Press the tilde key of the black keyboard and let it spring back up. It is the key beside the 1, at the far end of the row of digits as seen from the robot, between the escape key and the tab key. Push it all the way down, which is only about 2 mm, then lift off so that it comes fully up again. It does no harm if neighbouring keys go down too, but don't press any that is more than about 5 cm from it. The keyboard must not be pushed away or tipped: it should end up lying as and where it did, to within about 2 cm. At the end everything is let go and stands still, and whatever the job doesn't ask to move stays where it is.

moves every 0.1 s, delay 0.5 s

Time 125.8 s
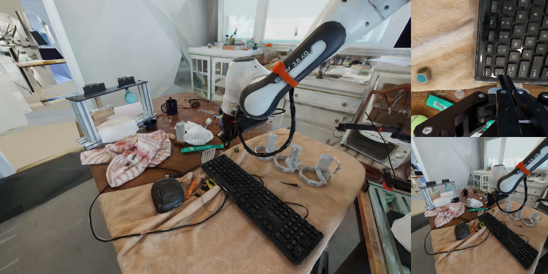C532 R521607400490599512420499440001e610479340

R490505513504502501500
R492503511503502501500
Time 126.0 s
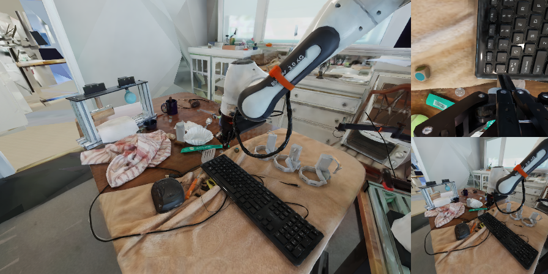C532 R519609402489599513419499441001e609480341

R493501509503501500500
R494499508
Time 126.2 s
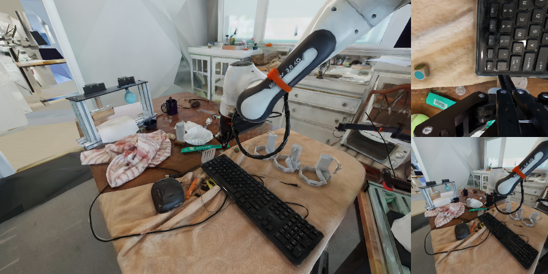C532 R519610403489598514419499442001e608481342

R495498507
R496498507
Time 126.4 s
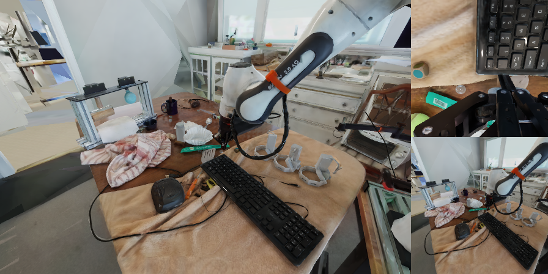C532 R518610404488598515418499443001e607482343

R496498507
R497499505
